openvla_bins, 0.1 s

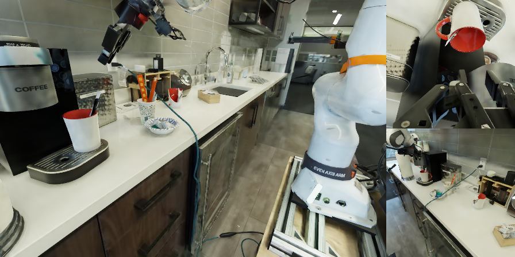R -236 -190 505, -62 74 28, 10 42 -90, 31. Camera 351, 5 -92 -40

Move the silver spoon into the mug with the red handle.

done
